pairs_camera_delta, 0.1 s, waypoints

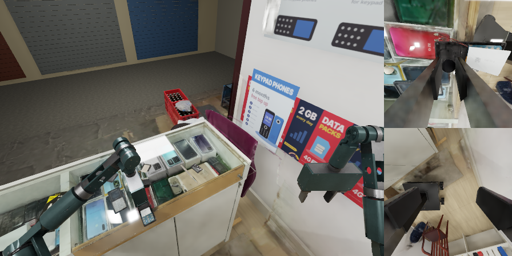R 431 245 643, 2 81 59, 100 -1 -2, 80. L -204 273 705, 0 79 61, 51 53 -68, 18. Base. Camera 688, 0 -80 -60

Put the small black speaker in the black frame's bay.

R: position x=+0 y=+0 z=+1 rotation rx=+0.0 ry=+0.1 rz=+0.0 | L: position x=+7 y=+2 z=+3 rotation rx=-0.1 ry=-0.3 rz=+0.0 grip=-6 | base forward=+0 left=+0 turn_left=+0.0
